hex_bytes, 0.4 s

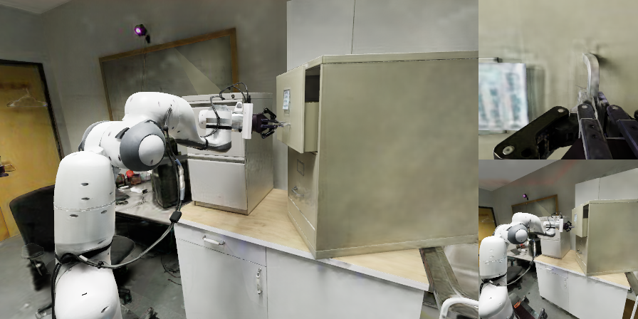R 176 106 995, 99 12 10, -12 99 -1, 11. Camera 640, -1 24 97, 100 5 0

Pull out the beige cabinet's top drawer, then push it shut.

8047D098E800800800FFF
